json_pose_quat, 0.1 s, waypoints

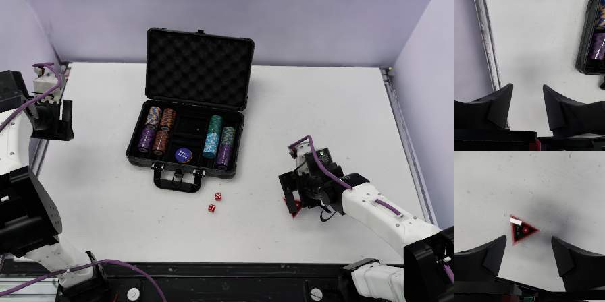R 243 -211 49, 47 17 -86, 34 -94 0, 83. L 379 437 157, 58 -4 -81, -10 -99 -2, 58. Camera -164 9 954, 52 -1 -85, 0 -100 1
{"right": {"position": [0.243, -0.211, 0.049], "rotation": [0.045, -0.951, -0.166, -0.256], "gripper": 0.083}, "left": {"position": [0.379, 0.437, 0.157], "rotation": [0.006, 0.950, -0.051, 0.308], "gripper": 0.058}}

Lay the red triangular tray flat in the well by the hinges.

{"right": {"position": [0.239, -0.209, 0.047], "rotation": [0.047, -0.951, -0.174, -0.251], "gripper": 0.082}, "left": {"position": [0.374, 0.437, 0.151], "rotation": [0.024, 0.954, -0.053, 0.295], "gripper": 0.057}}
